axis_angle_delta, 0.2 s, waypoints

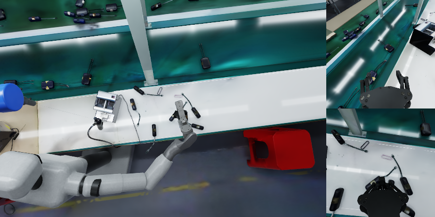R 471 -589 151, 59 23 -77, 44 -90 7, 0. L 393 333 273, 70 -47 -54, -61 -78 -12, 72. Camera 278 -523 1412, 14 2 -99, 16 -99 0

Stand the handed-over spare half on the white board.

right position: -5.3 -4.9 -3.0; rotation: 0.38 -0.39 -0.84 10.4; gripper: 5.8
left position: 0.0 0.0 0.1; rotation: -0.05 0.14 0.99 0.8
